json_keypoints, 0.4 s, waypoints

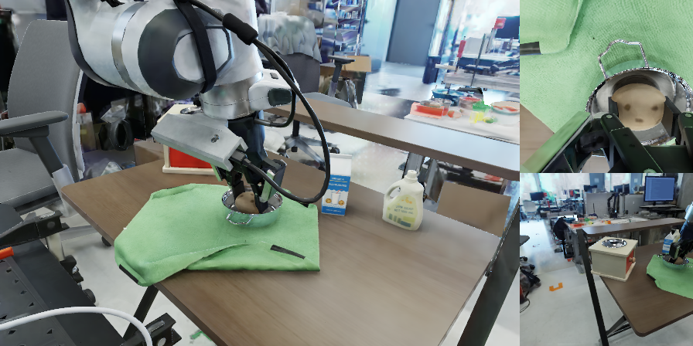R 601 21 31, 24 2 -97, -11 99 -1, 44. Camera 245 -346 311, 65 64 -41, 71 -70 4
{"arm": {"points": [572.1, 18.0, 147.7, 604.5, -11.3, 31.4, 597.3, 52.5, 31.0]}}

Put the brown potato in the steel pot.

{"arm": {"points": [574.2, 17.4, 153.9, 607.8, -17.9, 37.6, 599.0, 59.1, 37.5]}}
